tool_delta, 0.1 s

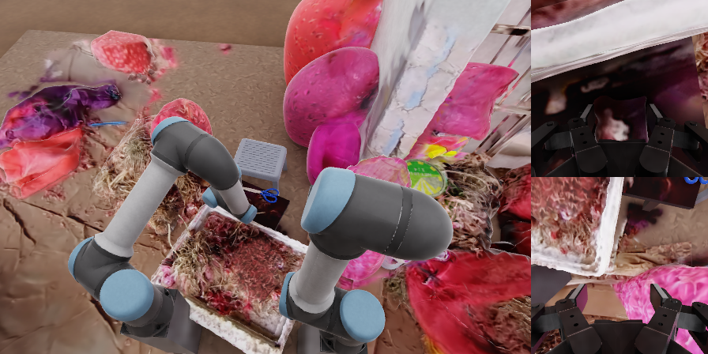R 241 1035 515, -2 100 1, 26 -1 97, 70. L -109 1303 728, 0 100 0, -73 0 68, 58. Camera 1630, 2 82 57, 100 -3 0

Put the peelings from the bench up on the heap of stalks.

R500500500500500500501 L493535499500500545490
